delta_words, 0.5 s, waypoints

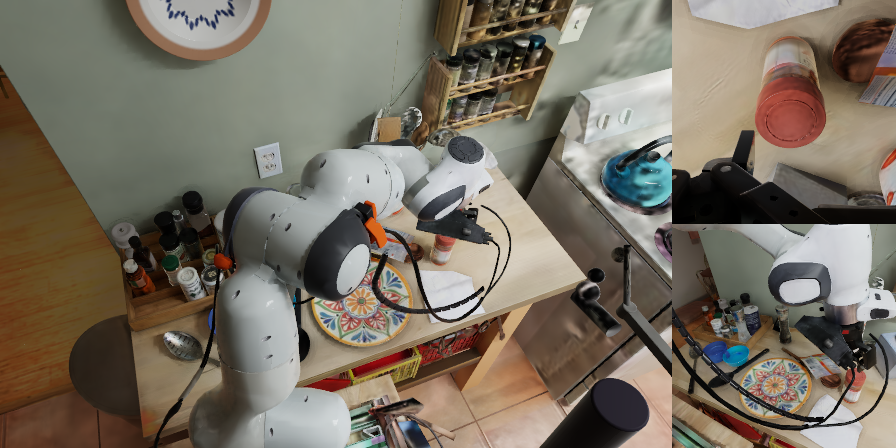R 266 954 734, 7 97 22, -95 0 30, 88. Camera 1126, 0 79 61, 100 0 0

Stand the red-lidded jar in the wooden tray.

R right 26 down 71 away 17 tipnear 1 cw 2
